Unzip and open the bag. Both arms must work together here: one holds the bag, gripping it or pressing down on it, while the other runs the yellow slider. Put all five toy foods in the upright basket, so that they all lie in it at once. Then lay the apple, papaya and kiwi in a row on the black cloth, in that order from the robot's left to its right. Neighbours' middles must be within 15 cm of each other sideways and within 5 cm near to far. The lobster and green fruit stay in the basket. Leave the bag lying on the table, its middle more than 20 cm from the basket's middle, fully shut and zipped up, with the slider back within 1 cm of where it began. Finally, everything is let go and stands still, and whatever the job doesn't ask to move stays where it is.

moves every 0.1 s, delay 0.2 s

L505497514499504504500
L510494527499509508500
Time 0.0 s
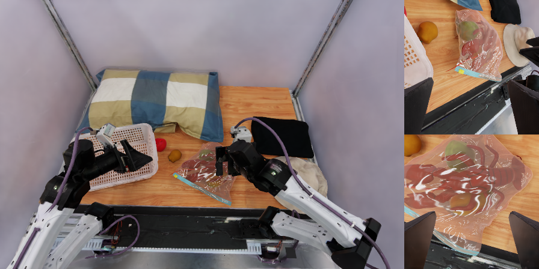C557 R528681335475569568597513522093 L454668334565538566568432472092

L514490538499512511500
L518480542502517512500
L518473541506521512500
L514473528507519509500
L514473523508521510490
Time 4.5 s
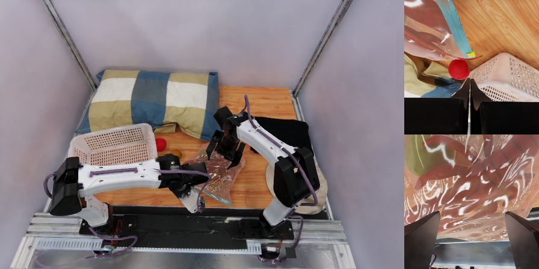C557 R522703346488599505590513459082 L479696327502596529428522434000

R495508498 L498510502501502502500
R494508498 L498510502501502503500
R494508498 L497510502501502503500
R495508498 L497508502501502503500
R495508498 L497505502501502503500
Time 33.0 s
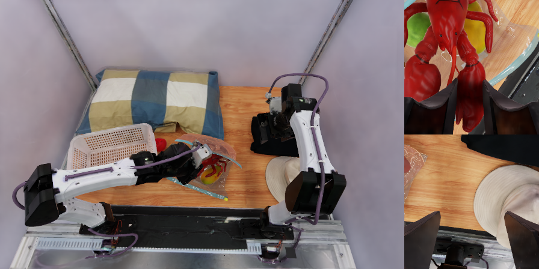C557 R572680360494595532599501516082 L498692330561571535552497415028

L476473469490500499490
L479476472491500499490
L485485479492500500490
L488499487494500502490
L490507489494500504490
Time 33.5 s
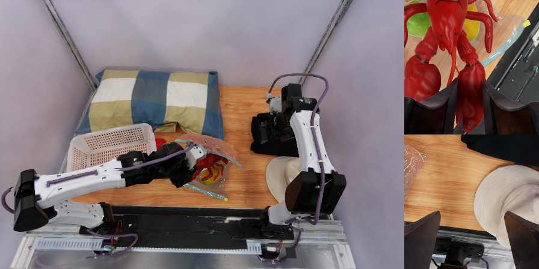C557 R572680360494595532599501516082 L494685324563572531552491415028

L491507491495500503490
L493506492496500502490
L494504493497500502490
L496503495
L497502497
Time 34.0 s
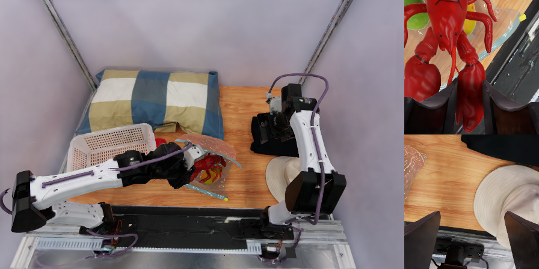C557 R572680360494595532599501516082 L492685322561574528552489416028

L498500498
hold
hold
hold
L500503500
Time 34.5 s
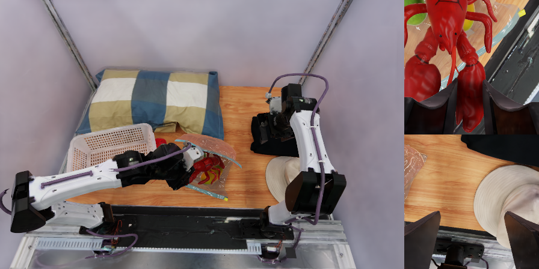C557 R572680360494595532599501516082 L491685321561575527552488416028

L500503501
L487488490494499499490
L475474480488498498490
L463468477485495499490
L458463481485493500490
L457467487485490503490
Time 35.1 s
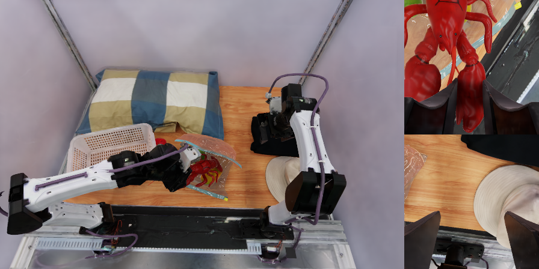C557 R572680360494595532599501516082 L487683317561576523552484416028

L464481490487492505490
L463486491486492507490
L460485493487491507490
L456479495487490507490
L466481496491492504490
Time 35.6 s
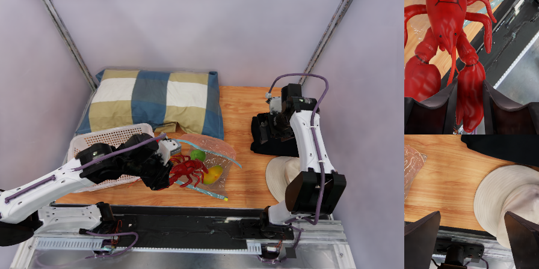C557 R572680360494595532599501516082 L474672314558580519561473425028

L461477501492491504490
L454474508492489504490
L453471519494487503490
L458474524498489502490
L467482521498493502490
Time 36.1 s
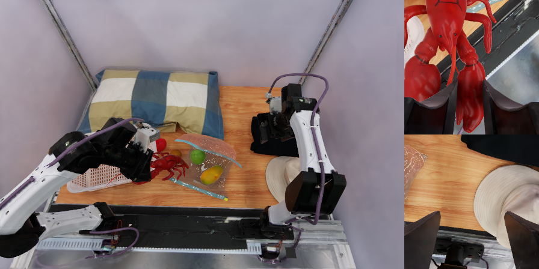C557 R572680360494595532599501516082 L459663318552583522575469441028

L478491513497498501490
L478491516499498500490
L476491519501496498490
L471488525503493497490
L479490521503496497490
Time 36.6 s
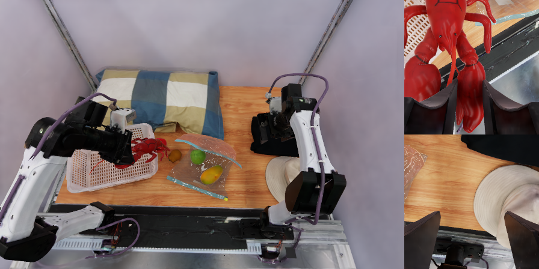C557 R572680360494595532599501516082 L446656327546583531584470455028

L477495515503496498490
L473499512502496498490
L464502512502493498490
L471503509501495498490
L474508502501496499490
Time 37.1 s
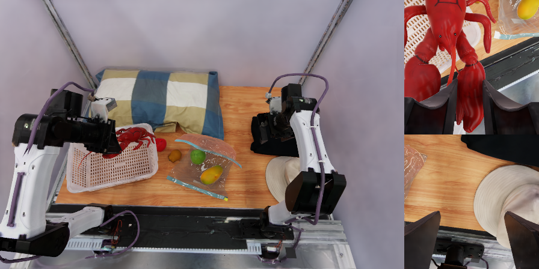C557 R572680360494595532599501516082 L434654335542581542590471467028

L473514497500495498490
L466519494500491498490
L474514495501493498490
L480515489503494499490
L482517484505493499490
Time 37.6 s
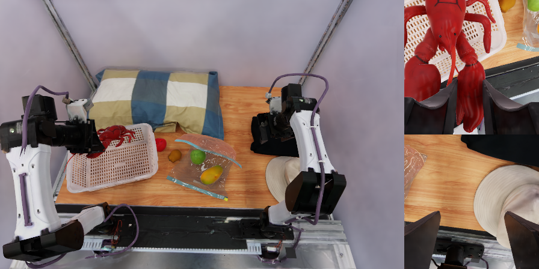C557 R572680360494595532599501516082 L419658336532580551595472484028

L481518483505491498490
L481520480506488499490
L487522481507490499490
L491524480506491498490
L496522485507493499490
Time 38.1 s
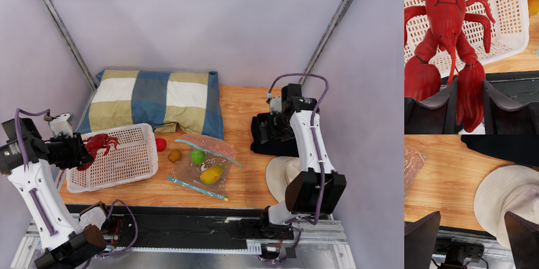C557 R572680360494595532599501516082 L410665329520579559597475501028

L502519491507497498490
L507518494506500498490
L505516497506500497490
L504512499505500497490
L504509501505501497490
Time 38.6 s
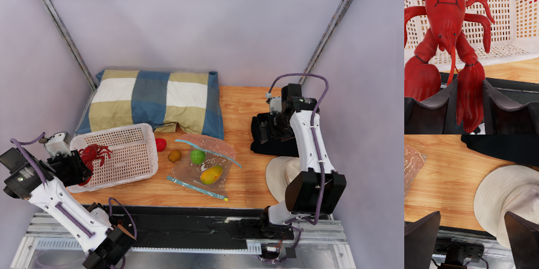C557 R572680360494595532599501516082 L407673321508575565596478514028

L505508501505501497490
L505507501505501497490
L505507501505500497490
L506506501504501496490
L507504502504503495490
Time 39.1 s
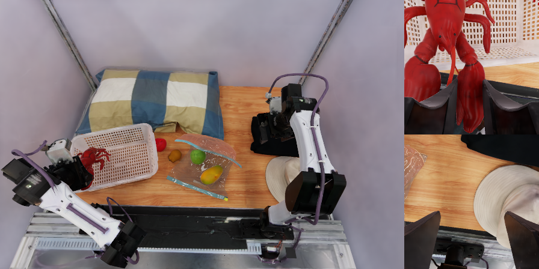C557 R572680360494595532599501516082 L406678319503574568596479518028

L507502503504503495490
L508501504503504495490
L509501504503504494490
L509500504503504494490
L508500504503503494490
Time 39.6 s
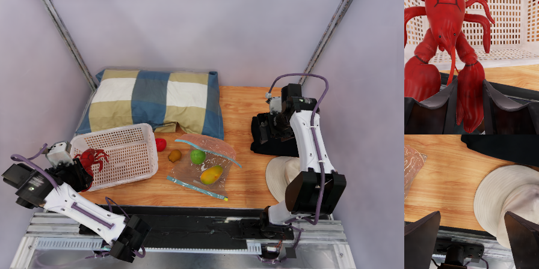C557 R572680360494595532599501516082 L406679319501573569596481520028

L508500504502503494490
L505500503501501495490
L503500502501501496490
hold
hold
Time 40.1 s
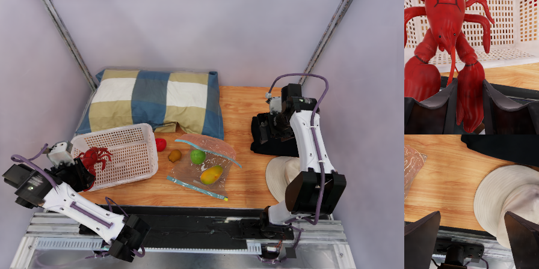C557 R572680360494595532599501516082 L407679320506571570596477516028

hold
hold
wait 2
L499511501502501501490
L499522503504502502490
L498530505505503502490
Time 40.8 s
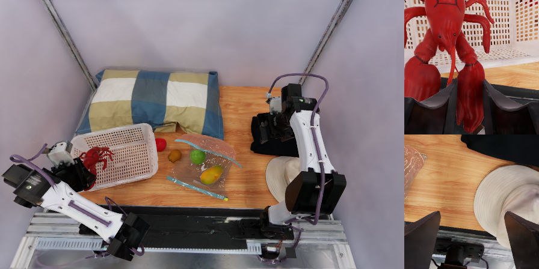C557 R572680360494595532599501516082 L408679320508571570595474515028

L496527507506503505490
L493515508506503506490
L492512508505502507490
L492510508504501506490
L493512507503501505490
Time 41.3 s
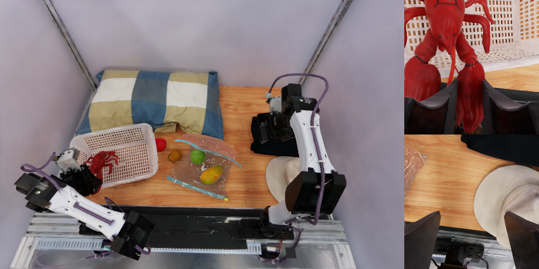C557 R572680360494595532599501516082 L409690320511569572595471513028

L495507506503500504490
L494505505502499503490
L495505505502499503490
L496506504
L496507504
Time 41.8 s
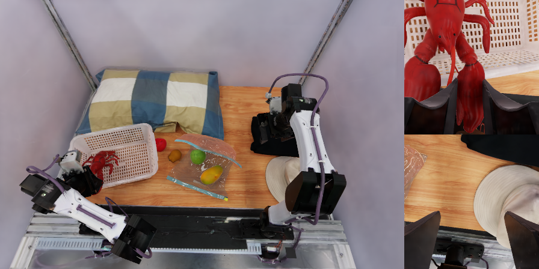C557 R572680360494595532599501516082 L408694322510568573596474511028

L495507504
L495506504501499503490
L495503503501499503516
L495500503501499503516
L494499502501499503515
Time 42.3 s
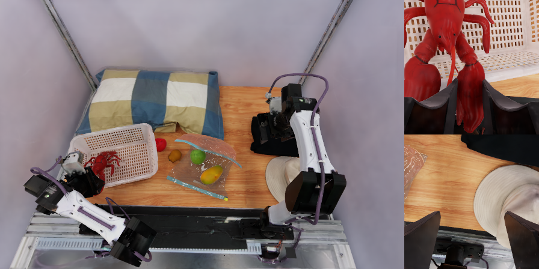C557 R572680360494595532599501516082 L408698322511567573596473511028

L496499502
L497500501
hold
hold
hold
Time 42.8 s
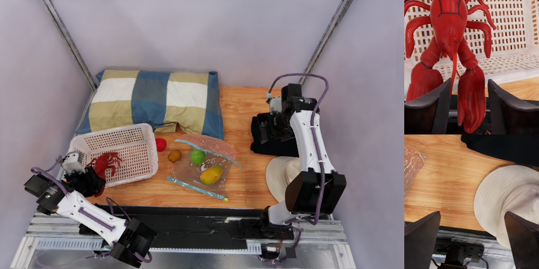C557 R572680360494595532599501516082 L407697323509566575596475510043

hold
hold
hold
hold
L498486497
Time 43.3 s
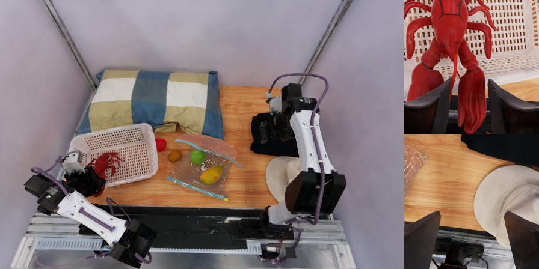C557 R572680360494595532599501516082 L407697323509566575596475511043

L496471496499500499500
L489455503495501496500
L482446512493503494500
L488450527488508491500
L494457535484509490500
L505468538483509493500
L508474537485506498500
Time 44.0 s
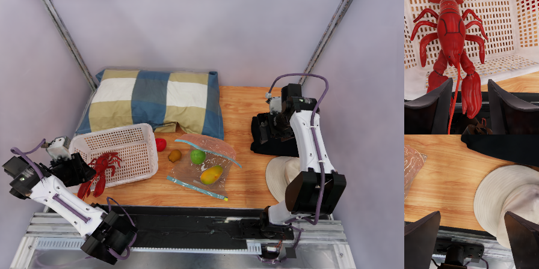C557 R572680360494595532599501516082 L404682328519570569595469505043

L511480534487504501500
L517483532491504505507
L520485532493505506507
L524489532494506507505
L514490524497502506500
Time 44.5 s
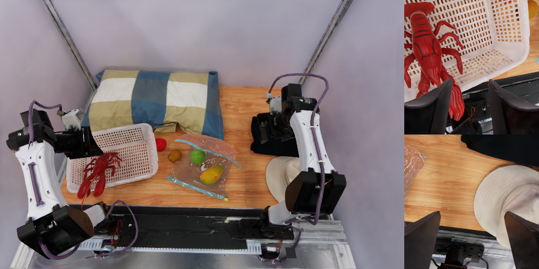C557 R572680360494595532599501516082 L411674342534580549593464493046

L516492522500502506500
L521493519502502507500
L530492522503505507500
L524491520503504506500
L522493518506501505507
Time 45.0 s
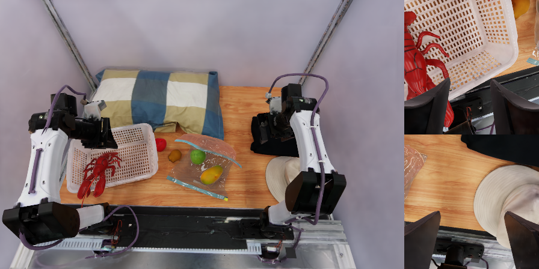C557 R572680360494595532599501516082 L423674348536585540593468484049

L524494515508500506507
L534495513510502506506
L527496510508502505500
L524499506509499504500
L524500505511497503500
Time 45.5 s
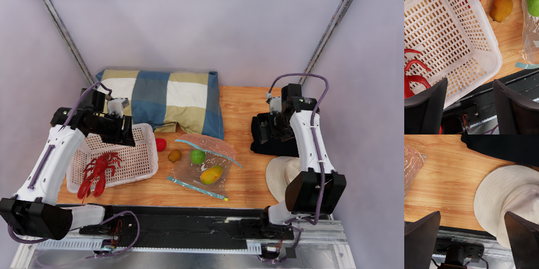C557 R572680360494595532599501516082 L438674351536585538592473472056

L533502501512499503500
L526498503511499502500
L525497506513497501506
L526499507514495501506
L534501502516497501505
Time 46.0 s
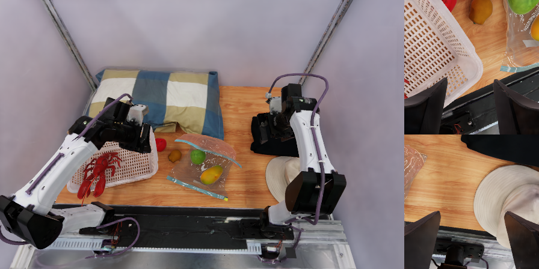C557 R572680360494595532599501516082 L451677348537583541591477464057

L527497504514497499500
L526495507516495497500
L527495509517494496500
L536496504519496496500
L530494505516496496500
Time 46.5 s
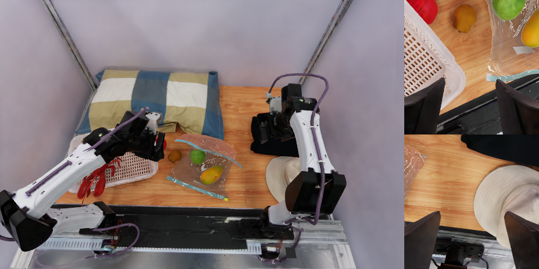C557 R572680360494595532599501516082 L463680344538579548590482459062

L529492508518495494507
L530492508520494492507
L537495504522496491505
L530492504518496492500
L530487508520496489500
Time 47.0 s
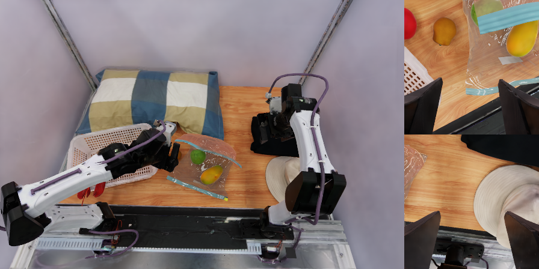C557 R572680360494595532599501516082 L476684339542571557587486452069

L533487508521496487500
L532492505520498489500
L538492499522501487507
L541488501524501485507
L531486505521499487505
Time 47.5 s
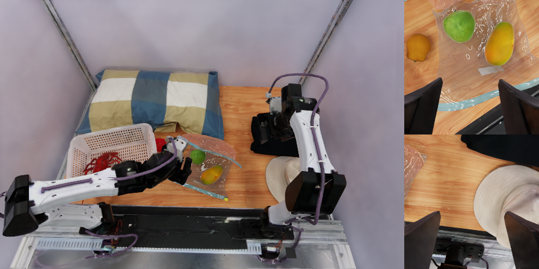C557 R572680360494595532599501516082 L489687334552556564582488444070

L529489504520501488500
L525489507518501488500
L522494507517501489500
L519498507514501491500
L516495510512500490500
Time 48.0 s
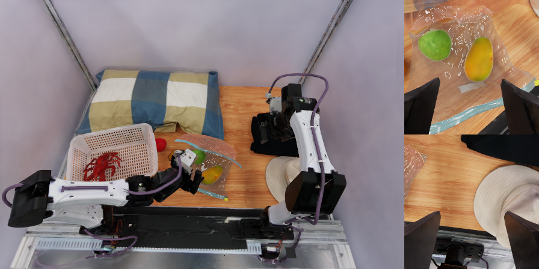C557 R572680360494595532599501516082 L499691331562539568576489436075

L513492513511499489500
L511491512509499490500
L509492511508499491500
L509491510507499492500
L508493510507500493500
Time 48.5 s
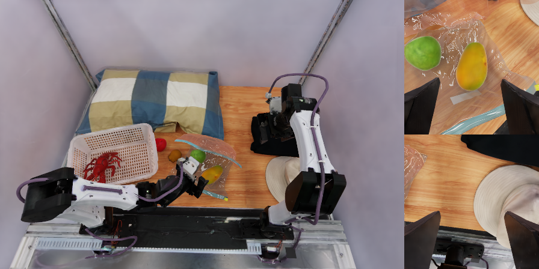C557 R572680360494595532599501516082 L504696331567530568573490432075

L507495510506500494500
L505495510506499495500
L503493510505498495500
L502491509504498496500
L501490509504498497500
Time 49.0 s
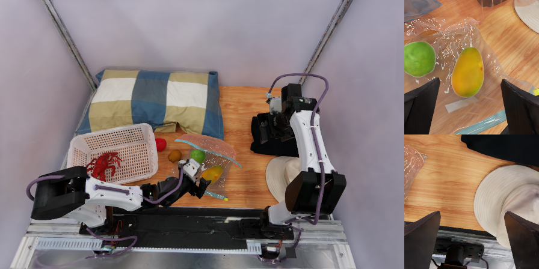C557 R572680360494595532599501516082 L506697331570524567571489430075

L500491509503498498500
L500493509503498498500
L499493509503497498500
L500493507503498498500
L500496505
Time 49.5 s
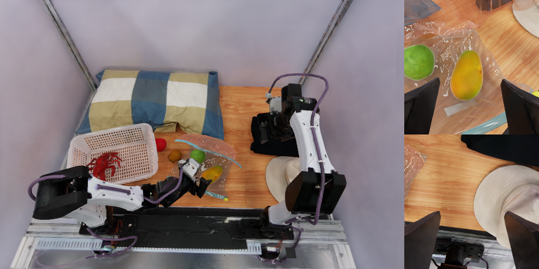C557 R572680360494595532599501516082 L507696332570522568571488430075

L499497503
L499499502
hold
hold
hold
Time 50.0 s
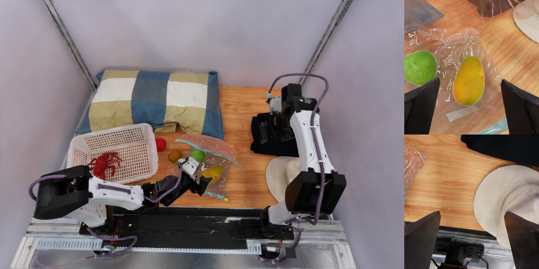C557 R572680360494595532599501516082 L507695333570519569571489431075

L503496506500496494500
L506492511500494488500
L509496514500493487500
L511499515499493486500
L514504514498496488500
L517508512496498488500
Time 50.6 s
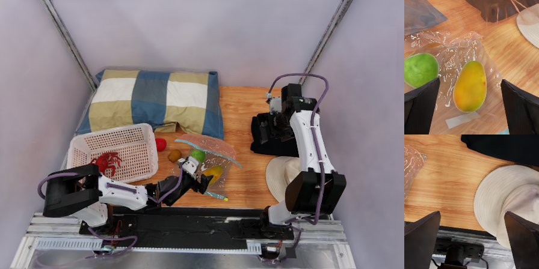C557 R572680360494595532599501516082 L508696336567516572574487434075

L519510512495500489500
L522510511494501488500
L523511509492503491500
L523515506491505494500
L521517503489507499500
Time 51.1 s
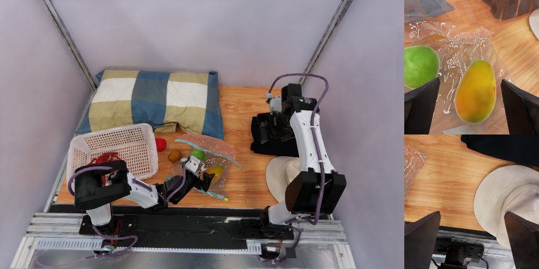C557 R572680360494595532599501516082 L510707341564517575577481439075

L519520500488508504500
L515516498490507504500
L513517496489507506500
L511519495489507508500
L511521495488508510500
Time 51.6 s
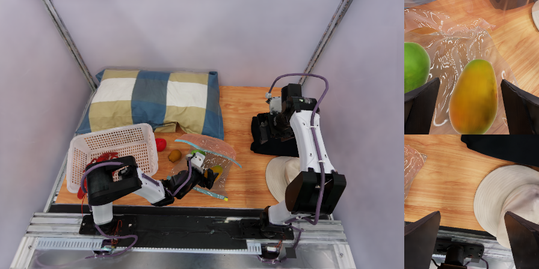C557 R572680360494595532599501516082 L515713344566524571575477438075

L511519496488508510500
L509517495489507508500
L508515495490506507500
L509514495490506507500
L509510496492505505500
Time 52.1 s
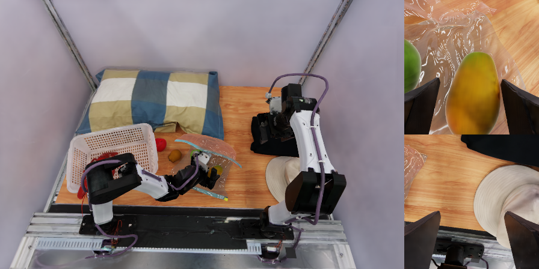C557 R572680360494595532599501516082 L517718344567537564573479435075

L509509496491505505500
L508511495491505506500
L508511494491505506500
L507510494492504505500
L504509493494504503500
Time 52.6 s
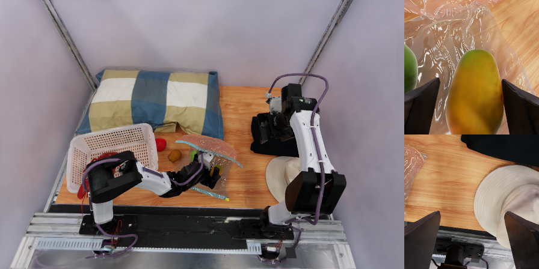C557 R572680360494595532599501516082 L518720344567545560573480434075

L504506494495503502460
L504504494495502501460
L504504495496502501460
L504502496496501500460
L503501497497501500460
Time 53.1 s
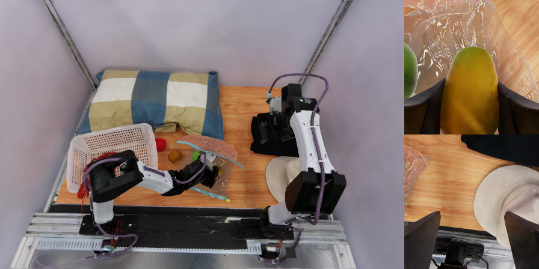C557 R572680360494595532599501516082 L519722343566549557572480433054

L502500498498501499460
hold
hold
hold
hold
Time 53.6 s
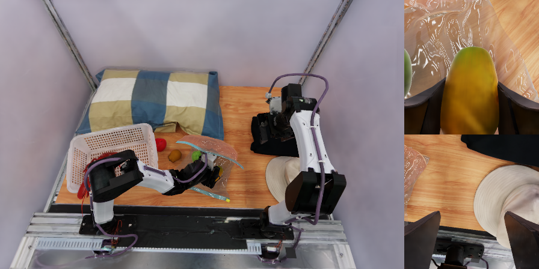C557 R572680360494595532599501516082 L520723342567551554571478433054

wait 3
L500491503504498495490
L501482505508496490490
L500477504510496487490
L498474504512495485490
L499470503512495484490
L499466503513494483490
